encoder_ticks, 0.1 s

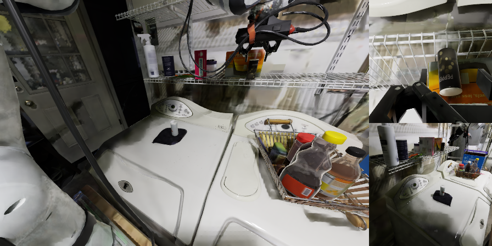R joints -1 16 -31 -87 35 134 -43, 713 -312 402, 61 -2 -79, 3 100 0, 68. Camera 62 -322 441, 74 44 -51, 48 -87 -6
2039,2233,1697,1055,2441,3571,1558,68

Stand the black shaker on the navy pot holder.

2025,2265,1709,1101,2463,3548,1537,68
